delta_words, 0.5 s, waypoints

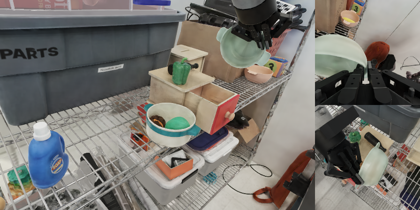R 281 103 525, 61 66 44, 76 -35 -54, 6. Camera 346, 5 51 86, 100 -9 0

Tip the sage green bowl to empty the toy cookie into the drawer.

R right 19 up 26 away 19 tipnear 5 tipleft 5 close 6
